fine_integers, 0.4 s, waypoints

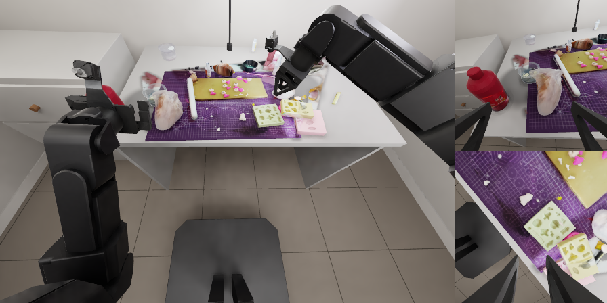R 610 -151 176, 15 21 -97, 81 -59 0, 35. L 516 275 196, 93 9 -35, 5 -99 -14, 99. Base. Camera 220 27 464, 50 -4 -87, -2 -100 3
61022,-15054,17565,-26715,-13648,-3546,3455,51575,27498,19645,-24717,610,-16961,9922,0,0,0

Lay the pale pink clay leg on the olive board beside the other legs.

61010,-15006,17669,-26664,-13674,-3574,3484,51561,27454,19546,-24845,650,-16934,9922,1977,241,0
